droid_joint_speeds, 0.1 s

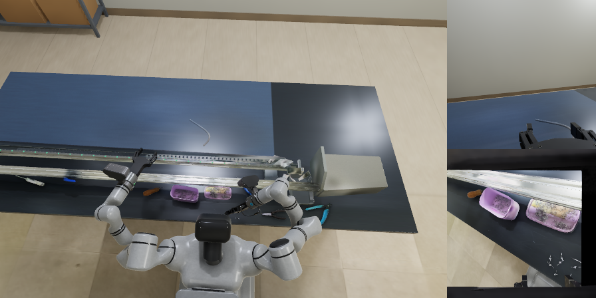R joints 32 98 -90 -115 -100 -107 212, 215 -70 104, -10 52 -85, 37 -77 -52, 66. L joints -3 -111 38 120 109 78 -154, 427 337 269, 93 -23 -27, -24 -97 2, 66. Camera -95 -34 1325, 47 2 -88, 5 -100 0

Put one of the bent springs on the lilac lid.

[0.56, 0.00, -0.62, -0.10, -0.14, -0.08, 0.95, 0.00, 0.00, 0.00, 0.00, 0.00, 0.00, 0.00, 0.00, 0.00]
